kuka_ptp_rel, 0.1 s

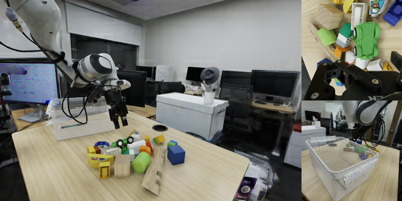R joints 4 18 -11 -118 -33 128 34, 555 -160 92, -11 -49 -86, 26 82 -50, 88. Camera 147 -606 371, 79 57 -24, 60 -80 5

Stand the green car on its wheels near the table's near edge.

PTP_REL {A1 -0.22, A2 0.65, A3 -0.22, A4 -0.15, A5 -0.23, A6 0.89, A7 0.12}
GRIP(88.0)
